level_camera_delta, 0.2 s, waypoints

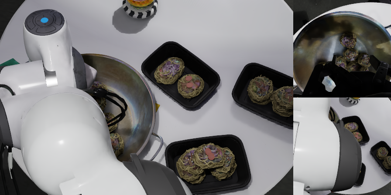R -208 993 497, -9 100 0, -37 -3 93, 88. Camera 1105, 0 88 47, 100 0 0

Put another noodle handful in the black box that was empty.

R486523494500497504500
